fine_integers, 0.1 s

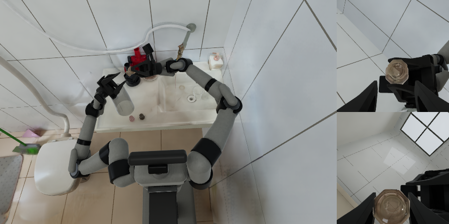R 395 112 419, -36 84 40, 45 54 -71, 34. L 371 160 396, 17 -82 55, -45 -56 -69, 39. Camera -142 -41 1028, 47 1 -88, -3 -100 -2
39461,11151,41887,-9927,-5945,-2371,3358,37092,15973,39620,5230,-12393,24621,3859

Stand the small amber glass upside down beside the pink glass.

39461,11152,41884,-9906,-5932,-2377,0,37391,13698,41102,5143,-12369,24669,4023
